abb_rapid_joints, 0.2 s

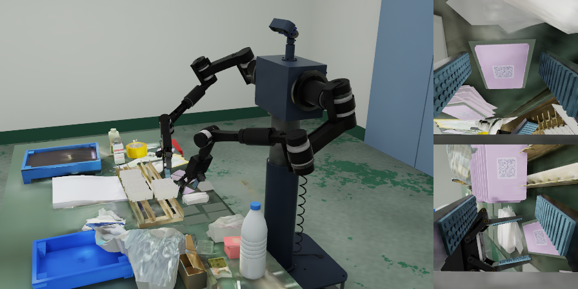R joints -30 52 -63 154 45 -18, 538 -72 83, 18 87 -45, 0 -46 -89, 62. L joints 18 73 -71 99 -52 14, 468 -12 17, 19 -43 -88, 92 40 1, 69. Camera 954 1670 866, -33 -88 -34, -94 35 0
T_ROB_R: MoveAbsJ [-30.2,52.3,-62.6,154.4,44.6,-17.5], vmax, fine, tool0;
T_ROB_R: g_MoveTo 61.5;
T_ROB_L: MoveAbsJ [18.2,73.0,-71.0,98.8,-51.9,13.7], vmax, fine, tool0;
T_ROB_L: g_MoveTo 69.3;

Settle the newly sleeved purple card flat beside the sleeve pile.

T_ROB_R: g_MoveTo 63.6;
T_ROB_L: MoveAbsJ [16.7,71.6,-73.1,97.9,-52.6,13.2], vmax, fine, tool0;
T_ROB_L: g_MoveTo 77.1;
